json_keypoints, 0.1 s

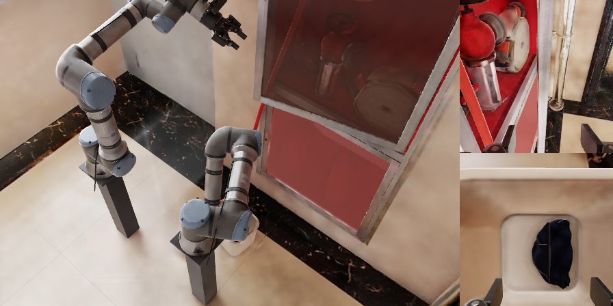R 338 -214 171, 2 12 -99, 99 -16 0, 87. L 529 -74 1182, 20 -86 -47, -97 -23 0, 66. Camera -538 -906 2253, 47 39 -79, 64 -77 0
{"right": {"points": [336.5, -227.9, 290.1, 285.7, -205.2, 171.1, 391.2, -222.8, 170.7]}, "left": {"points": [505.3, 29.4, 1238.7, 487.1, -83.6, 1182.4, 571.2, -64.0, 1182.2]}}

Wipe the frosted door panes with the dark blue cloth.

{"right": {"points": [337.1, -228.0, 315.9, 286.1, -205.2, 196.8, 392.2, -222.9, 196.6]}, "left": {"points": [505.2, 29.4, 1238.6, 487.2, -83.6, 1182.4, 571.0, -64.1, 1182.2]}}
